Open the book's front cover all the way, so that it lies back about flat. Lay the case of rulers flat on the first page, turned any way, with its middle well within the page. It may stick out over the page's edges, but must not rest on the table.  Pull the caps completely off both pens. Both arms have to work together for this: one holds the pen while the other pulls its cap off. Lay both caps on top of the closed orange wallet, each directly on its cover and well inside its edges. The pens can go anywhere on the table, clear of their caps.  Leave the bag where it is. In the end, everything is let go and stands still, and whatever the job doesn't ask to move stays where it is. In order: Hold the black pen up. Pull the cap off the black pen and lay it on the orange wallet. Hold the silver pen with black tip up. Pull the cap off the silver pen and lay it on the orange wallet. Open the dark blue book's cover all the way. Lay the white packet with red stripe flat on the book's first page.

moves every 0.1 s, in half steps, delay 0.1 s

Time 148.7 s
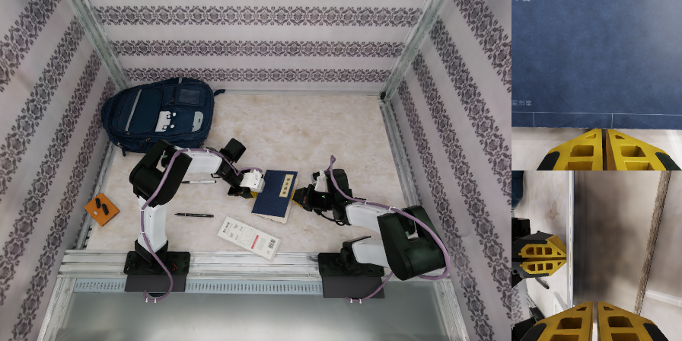C559 R532723357426557534557581487000 L503734364563575478469498405000

R495482507505500505500 L507506497
R500494502 L506506497
L503506495
R504504499 L501506496
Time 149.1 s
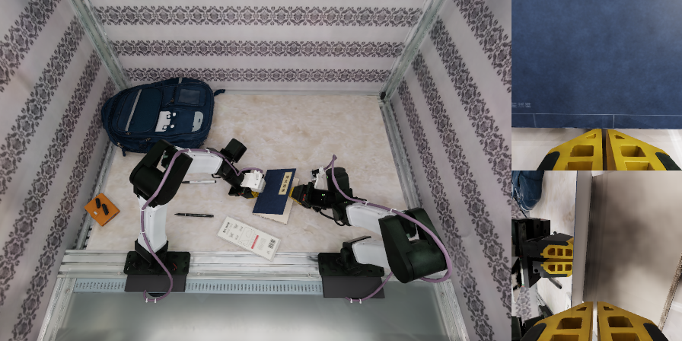C559 R530719358423553536553584491000 L504734364563575479469499405000

R504504499 L501506496
R504504499 L499506496
R504504499 L499506496
R504504499 L497506496
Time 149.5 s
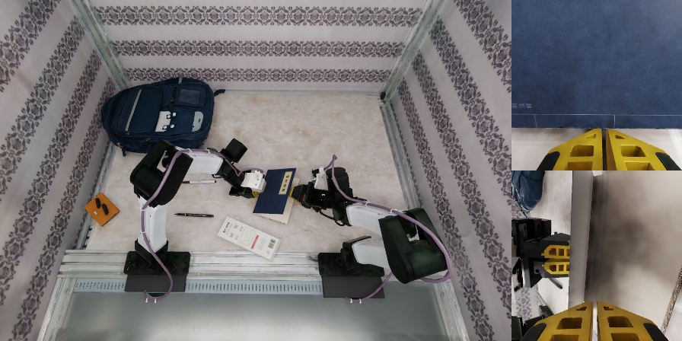C559 R530719358423553536553584491000 L504734364563575479469500405000

R504504499 L497506496
R502504500 L497506496
L497506496
L497506496
L497506496
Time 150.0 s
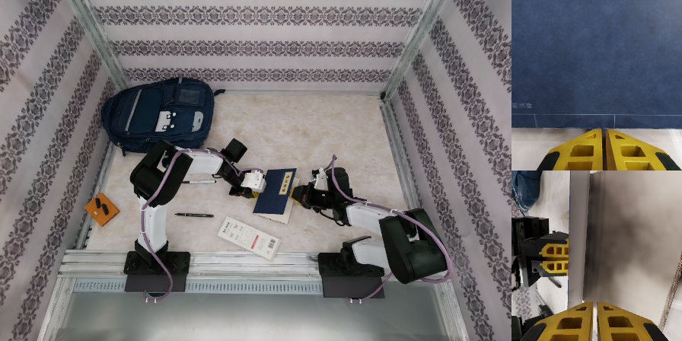C559 R531720358423553535554584490000 L504734364563575479469500405000

L497506496
L497506496
R501500504 L497506496
R501500504 L497506496
R492484514501506506500 L481488485493506505500
R482468522502510512500 L465468474489510508500
R461454532502512512500 L430446485491512506514
R442444537506512509500 L398426497493514503509
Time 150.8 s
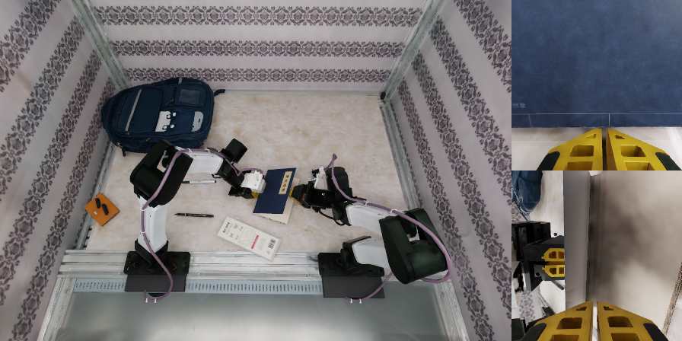C559 R530719358423553536552584487000 L503734363562575476467497406002

R421438545509510506500 L371414518498510498516
R414440551509512504500 L367406537504508491508
R406454552507510505500 L381408539506508489515
R402464553505510507500 L393414534506508489510
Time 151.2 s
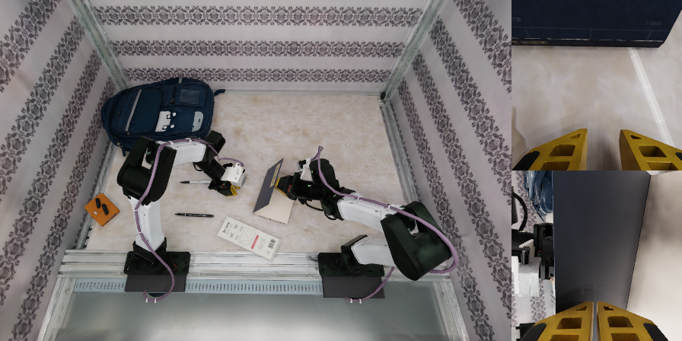C559 R516709363421550537550586491000 L484730367558577474467493406021

R401484549505508507500 L417422534506504489510
R401496545507506507500 L435432535508498488505
R417508536505504505500 L463446517504500491500
R434514529505504505500 L480456504502502491500
